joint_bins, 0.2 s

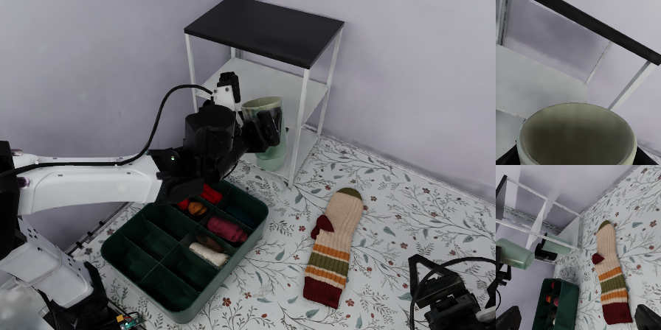R joints 44 81 45 17 3 61, 318 -94 213, 72 62 -30, 13 -55 -82, 95. L joints -25 81 53 20 -30 -30, 430 292 289, 99 10 -11, 13 -90 42, 81. Camera -49 -8 755, 56 38 -73, 56 -83 0

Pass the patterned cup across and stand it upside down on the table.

135 140 125 158 136 155 255 109 139 130 136 122 89 108
